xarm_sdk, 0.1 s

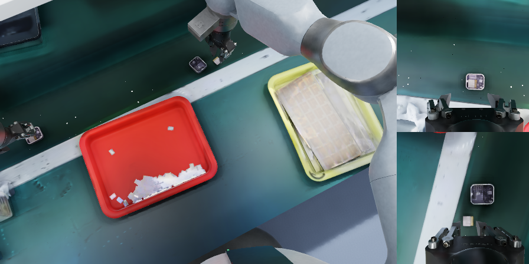R 627 -43 25, -1 0 -100, 81 58 -1, 28. L 425 486 80, 20 10 -97, 44 -90 0, 69. Camera 147 70 938, 28 -3 -96, -12 -99 0
right.set_servo_cartesian([627.1, -42.7, 25.2, -179.6, 0.0, 125.7])
right.set_gripper_position(232)
left.set_servo_cartesian([425.0, 486.0, 80.5, -179.8, -13.2, 26.2])
left.set_gripper_position(568)

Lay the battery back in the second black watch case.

right.set_servo_cartesian([627.9, -41.8, 20.2, -179.7, 0.1, 125.6])
right.set_gripper_position(234)
left.set_servo_cartesian([425.0, 486.0, 80.5, -179.9, -13.1, 26.3])
left.set_gripper_position(572)
